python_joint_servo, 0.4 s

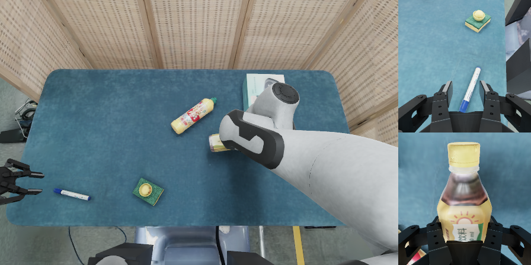R joints 1 13 8 -136 15 147 31, 495 -153 90, -3 17 -98, -99 -16 0, 52. L joints 43 6 13 -136 -27 107 101, 280 496 147, 7 -64 -76, -96 -24 11, 40. Camera 222 -16 853, 36 1 -93, 7 -100 1
right.servo_j([0.020, 0.223, 0.137, -2.371, 0.262, 2.572, 0.547])
right.gripper.move(0.052)
left.servo_j([0.754, 0.102, 0.230, -2.380, -0.474, 1.868, 1.768])
left.gripper.move(0.040)

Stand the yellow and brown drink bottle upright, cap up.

right.servo_j([0.266, 0.115, 0.058, -2.396, -0.600, 2.437, 1.355])
right.gripper.move(0.012)
